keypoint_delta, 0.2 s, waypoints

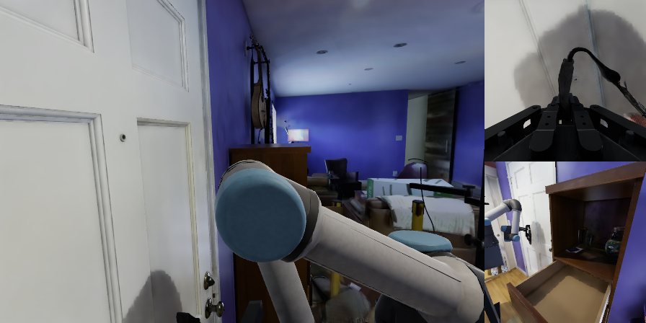R -124 427 398, -97 17 17, 21 26 94, 8. Camera 478, 0 12 99, 100 3 0

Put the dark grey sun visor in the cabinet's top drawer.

R501496499501501507498497492
